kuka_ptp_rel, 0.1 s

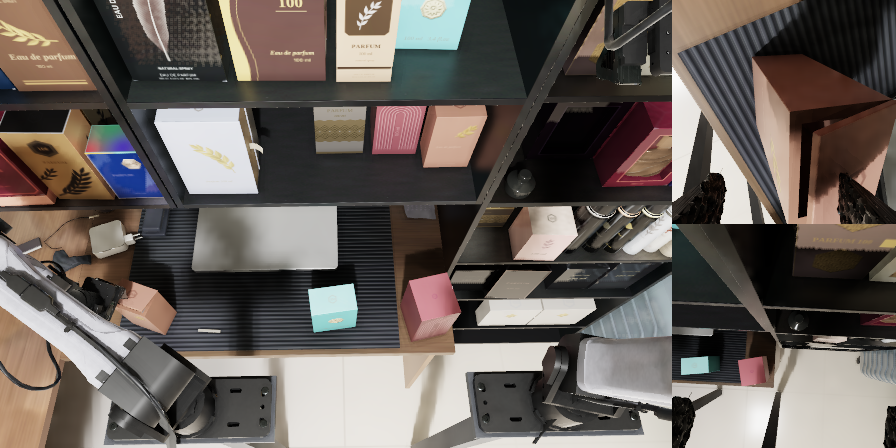R joints -13 77 99 -84 -6 -11, 276 -272 769, 47 0 -88, 0 -100 0, 94. L joints 56 164 74 4 15 -14, 231 488 167, 25 -11 -96, 90 -34 27, 58. Camera -88 49 1132, 47 -1 -89, -2 -100 0

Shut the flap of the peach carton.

L: PTP_REL {A1 0.01, A2 0.17, A3 0.08, A4 0.17, A5 0.00, A6 0.00}
L: GRIP(58.4)
